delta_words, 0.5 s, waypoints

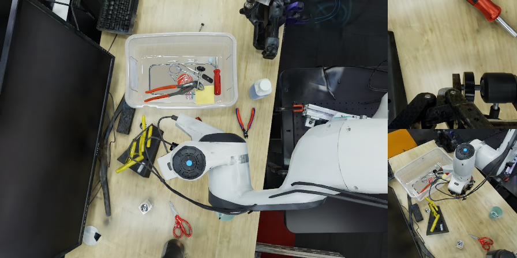R -11 859 -41, 0 100 1, 92 1 -40, 50. Camera 1029, -1 100 5, 100 1 0

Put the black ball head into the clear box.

R left 15 up 44 away 172 tipnear 1 ccw 16 close 40
